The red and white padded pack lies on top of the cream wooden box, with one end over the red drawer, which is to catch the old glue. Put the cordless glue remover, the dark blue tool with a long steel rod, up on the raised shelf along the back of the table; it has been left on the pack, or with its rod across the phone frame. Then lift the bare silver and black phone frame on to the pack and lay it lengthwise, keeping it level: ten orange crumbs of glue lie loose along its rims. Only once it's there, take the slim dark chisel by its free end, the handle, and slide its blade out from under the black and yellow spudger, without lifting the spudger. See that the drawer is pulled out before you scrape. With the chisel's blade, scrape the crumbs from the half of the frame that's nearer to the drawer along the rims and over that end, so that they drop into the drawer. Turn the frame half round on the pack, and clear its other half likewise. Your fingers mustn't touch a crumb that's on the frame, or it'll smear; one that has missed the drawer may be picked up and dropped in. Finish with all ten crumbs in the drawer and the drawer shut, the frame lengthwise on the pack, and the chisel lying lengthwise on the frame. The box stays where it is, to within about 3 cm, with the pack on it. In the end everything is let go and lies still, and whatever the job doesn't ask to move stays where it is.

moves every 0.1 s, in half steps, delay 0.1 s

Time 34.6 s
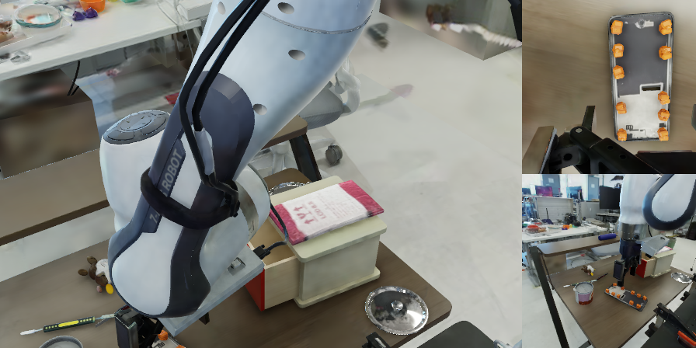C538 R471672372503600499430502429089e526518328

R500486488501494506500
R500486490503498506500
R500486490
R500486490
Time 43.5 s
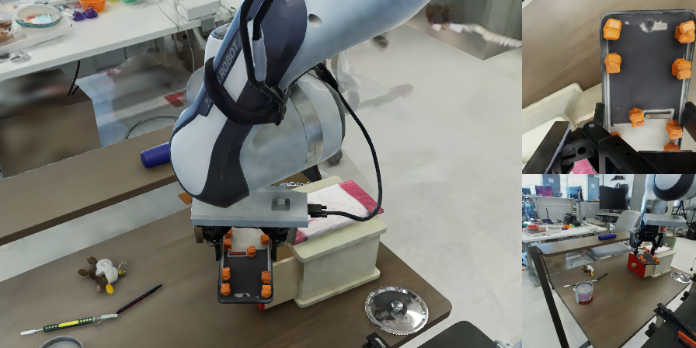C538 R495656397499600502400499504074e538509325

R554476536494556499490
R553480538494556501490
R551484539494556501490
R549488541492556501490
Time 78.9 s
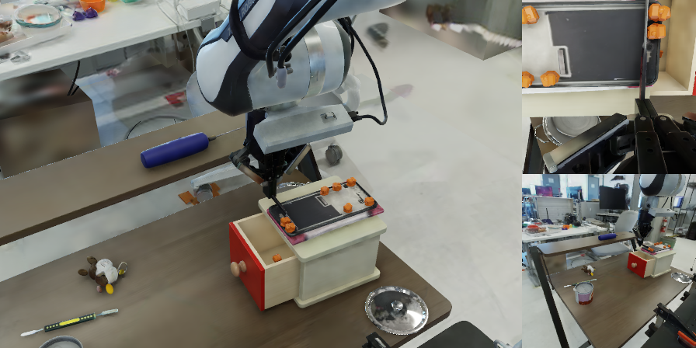C538 R503653430499600500410500457003e540522338

R487498492
R485498492
R485498492
R483500493
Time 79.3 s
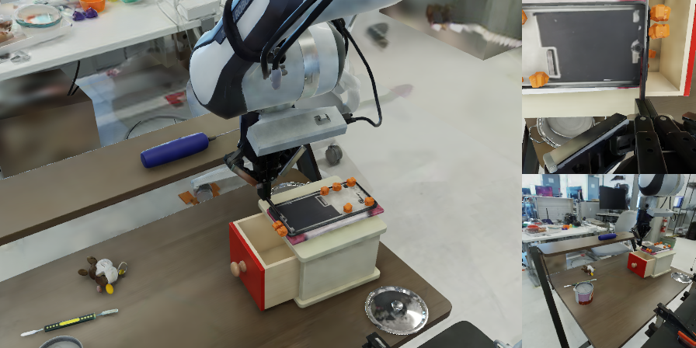C538 R501653429499600500410500457003e539522338

R487500494
R491498495
R496498499
hold
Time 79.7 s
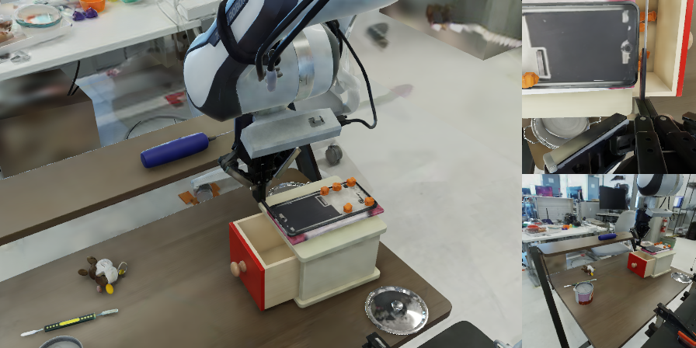C538 R499654428499600500410500457003e539522338

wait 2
R500482500
R500468500
R506460497500488500498
R511456492498478498498
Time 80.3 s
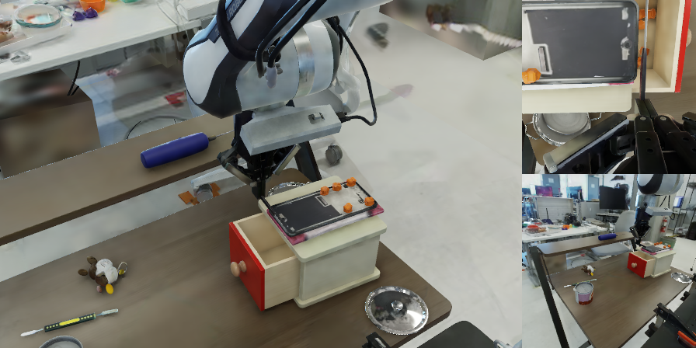C538 R499651429499600502410500457003e539521337

R520470487498462498498
R528482485495452497498
R536492484495444497498
R538498486495442497498
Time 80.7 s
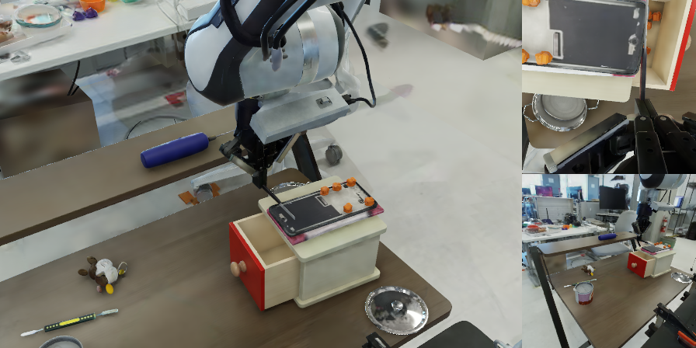C538 R500647429499600503418500443003e541518335

R536500486495440497498
R534498486495440497498
R531496489495440497498
R531496489497440496498
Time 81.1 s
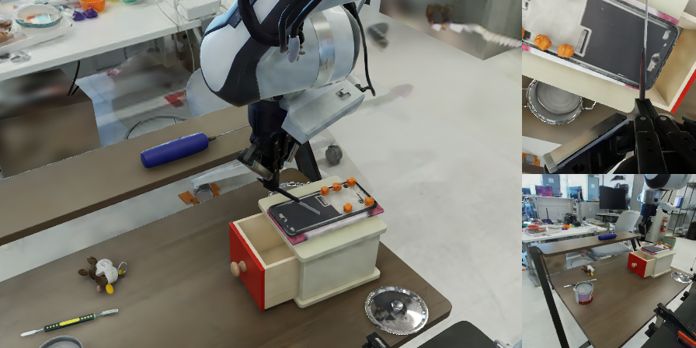C538 R504647427499600502437501422003e544517335

R531494489497440496498
R533496489498440498498
R533494491498440498498
R533494493498440498498
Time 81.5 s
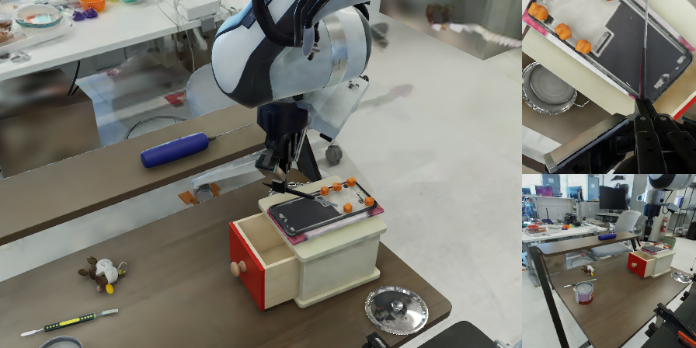C538 R508647426500600501461501408003e547516335

R531494493498440498498
R531494493498442498498
R531496493498442498498
R531494493498440498498
